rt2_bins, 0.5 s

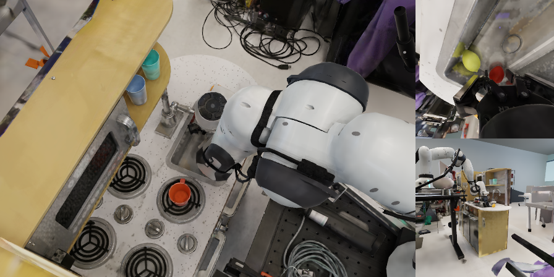R 599 -238 -44, 15 -30 -94, 71 70 -11, 53. Camera 346 291 1045, 20 -40 -89, -89 -45 0

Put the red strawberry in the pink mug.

0 128 128 128 128 128 128 102
